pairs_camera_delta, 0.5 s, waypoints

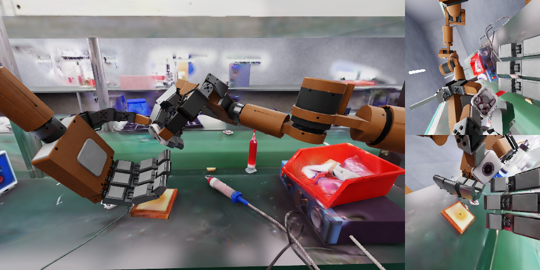R -91 2 456, -47 84 -29, 21 -21 -96, 37, tips -135 -52 132, -145 -104 130, -111 -122 127, -89 -147 114. L -117 5 433, 89 -43 -12, 42 90 -9, 67, tips -131 54 133, -161 132 129, -135 158 128, -110 183 116. Base. Camera 364, 0 -94 -35

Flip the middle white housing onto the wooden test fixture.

R: rotation rx=-0.1 ry=+0.0 rz=-0.2 grip=-1 thumb thumb_x=+0 thumb_y=+0 thumb_z=+0 index index_x=+0 index_y=+0 index_z=+0 middle middle_x=+0 middle_y=+0 middle_z=+0 | L: position x=-19 y=+0 z=-16 rotation rx=+0.3 ry=+0.1 rz=+0.0 grip=-1 index index_x=-1 index_y=+1 index_z=+0 middle middle_x=-1 middle_y=+1 middle_z=+0 ring ring_x=-1 ring_y=+1 ring_z=+0 | base forward=+0 left=+0 turn_left=-0.2
